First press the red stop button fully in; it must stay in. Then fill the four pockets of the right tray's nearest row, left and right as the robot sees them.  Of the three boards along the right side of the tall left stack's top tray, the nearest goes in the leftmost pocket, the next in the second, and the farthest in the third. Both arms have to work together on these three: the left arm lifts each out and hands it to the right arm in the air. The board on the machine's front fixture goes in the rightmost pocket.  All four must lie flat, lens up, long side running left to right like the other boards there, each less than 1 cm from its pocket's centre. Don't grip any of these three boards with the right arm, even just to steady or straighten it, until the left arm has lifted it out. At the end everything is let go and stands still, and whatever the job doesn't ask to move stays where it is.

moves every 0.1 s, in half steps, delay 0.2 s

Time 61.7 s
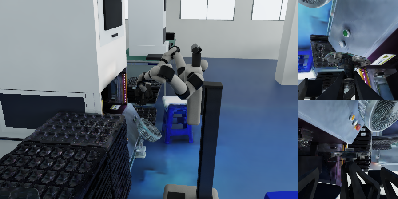C520 R488673706462552423591505458088e557599790 L485675701478587545403485481013e527598612

hold
hold
hold
hold
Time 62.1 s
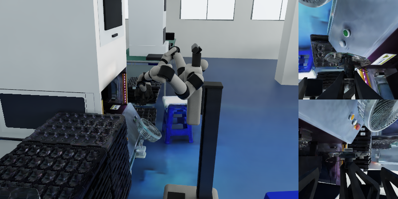C520 R488673705462551423591505458088e555600789 L485675701478587545403486481013e527598612

hold
R495508491
R489516481
R489522479
R492520483500500500500
R492516485
R493508493
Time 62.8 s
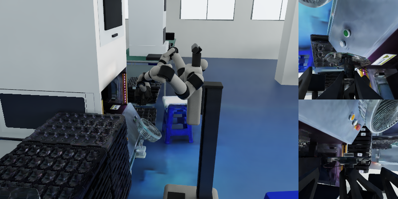C520 R487676701462551423591505459088e552600787 L485675701478587545403486481013e527598612

R495508495
R493508493498500500500e484494486
R493510491e482496484
R493514495
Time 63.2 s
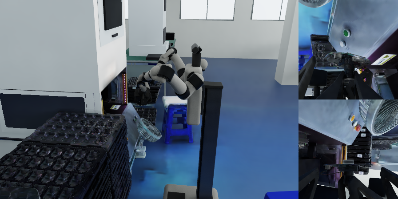C520 R486677699462549422591505459088e550601786 L485675701478587545403486481013e527598612

R493510497
R497506496
hold
R496498503500500500463
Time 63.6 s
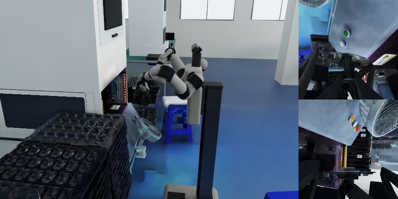C520 R485679698463550422591505459088e547601784 L485675701478587545403486481013e527598612

R496498503500500500463
R498500502500500500476
R500498500500500500484
R500498500500500500484
